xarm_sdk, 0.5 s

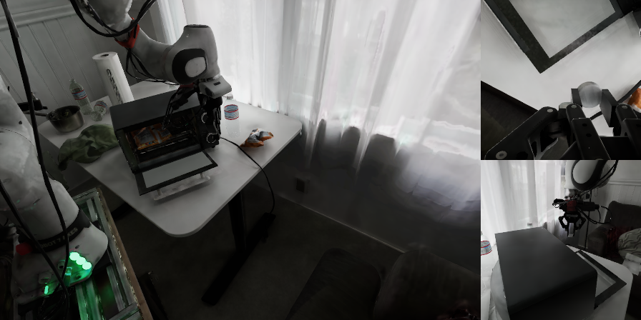R 505 100 154, 1 -1 -100, 67 74 0, 27. Camera 168 -574 640, 41 65 -63, 81 -58 -7
arm.set_servo_cartesian([504.7, 100.2, 153.9, 179.9, 0.8, 137.8])
arm.set_gripper_position(259)

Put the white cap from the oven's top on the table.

arm.set_servo_cartesian([529.8, 86.4, 29.0, 180.0, -0.2, 137.1])
arm.set_gripper_position(0)
